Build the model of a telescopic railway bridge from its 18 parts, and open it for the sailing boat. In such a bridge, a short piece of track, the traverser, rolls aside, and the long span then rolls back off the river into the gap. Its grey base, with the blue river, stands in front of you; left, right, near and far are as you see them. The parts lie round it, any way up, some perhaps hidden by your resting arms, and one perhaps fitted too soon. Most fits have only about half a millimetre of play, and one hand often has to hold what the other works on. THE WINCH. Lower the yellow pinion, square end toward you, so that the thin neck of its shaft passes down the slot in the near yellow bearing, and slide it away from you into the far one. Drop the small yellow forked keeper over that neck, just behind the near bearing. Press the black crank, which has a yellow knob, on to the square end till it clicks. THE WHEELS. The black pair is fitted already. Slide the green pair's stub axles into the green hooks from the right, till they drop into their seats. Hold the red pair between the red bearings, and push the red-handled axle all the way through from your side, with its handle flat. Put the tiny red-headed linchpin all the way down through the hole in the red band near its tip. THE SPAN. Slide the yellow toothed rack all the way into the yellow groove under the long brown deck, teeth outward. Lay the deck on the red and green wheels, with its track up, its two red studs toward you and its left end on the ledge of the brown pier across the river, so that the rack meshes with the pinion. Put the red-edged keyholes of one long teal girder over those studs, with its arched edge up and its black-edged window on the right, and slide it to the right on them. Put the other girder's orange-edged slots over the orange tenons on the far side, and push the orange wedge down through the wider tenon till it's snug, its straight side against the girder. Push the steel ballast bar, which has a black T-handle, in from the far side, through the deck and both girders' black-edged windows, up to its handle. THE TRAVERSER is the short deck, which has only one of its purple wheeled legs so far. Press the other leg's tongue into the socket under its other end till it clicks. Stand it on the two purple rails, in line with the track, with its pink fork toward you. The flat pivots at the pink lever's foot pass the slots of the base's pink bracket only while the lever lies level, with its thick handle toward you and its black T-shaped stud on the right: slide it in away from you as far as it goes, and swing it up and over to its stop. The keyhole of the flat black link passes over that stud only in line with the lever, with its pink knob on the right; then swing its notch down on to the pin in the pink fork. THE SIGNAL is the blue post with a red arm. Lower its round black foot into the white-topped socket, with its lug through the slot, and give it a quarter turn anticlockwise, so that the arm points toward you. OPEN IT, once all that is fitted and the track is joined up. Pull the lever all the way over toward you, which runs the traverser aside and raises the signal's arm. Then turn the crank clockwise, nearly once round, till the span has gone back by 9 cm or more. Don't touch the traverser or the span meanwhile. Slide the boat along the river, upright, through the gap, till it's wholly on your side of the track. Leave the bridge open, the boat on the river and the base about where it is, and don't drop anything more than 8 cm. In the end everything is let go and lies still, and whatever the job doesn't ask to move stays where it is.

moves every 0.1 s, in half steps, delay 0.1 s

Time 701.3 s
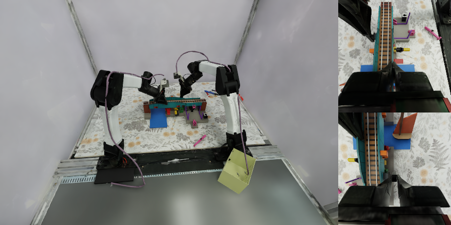C543 R521653458429570493491501600015 L500650433587550506507501400005

hold
R497502503
R497502503
R497502503
R497502503
R497502503
R497502503
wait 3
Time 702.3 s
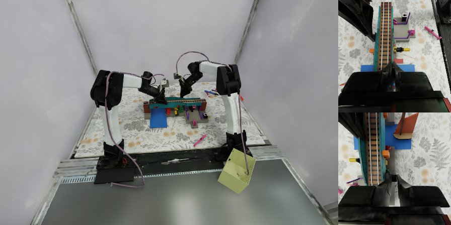C543 R521653457429570493492501600015 L500650434587550506507501400005

hold
R500500497 L498500499
R501500493
R501500493
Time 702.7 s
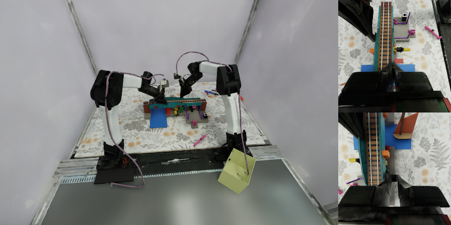C543 R521654457429570494492501600015 L500650434586550506507501400005

R501500493
hold
hold
hold
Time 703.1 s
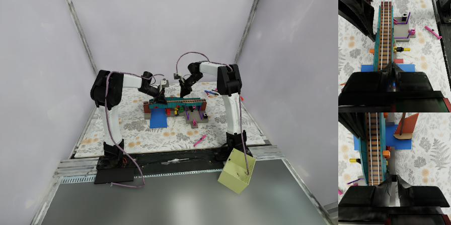C543 R521654457429570494493501600015 L500650434586550506507501400005

R502500491
R503500487
R502500489
R501500493
hold
